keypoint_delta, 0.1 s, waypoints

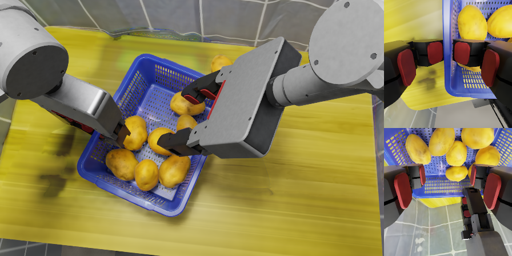R -19 624 199, -49 86 14, -40 -8 -91, 106. L -209 697 189, 0 100 0, 90 0 -45, 2. Camera 787, 1 96 27, 100 -1 0

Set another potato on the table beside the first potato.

R484511484487499492510501492 L502503497498499506506499502
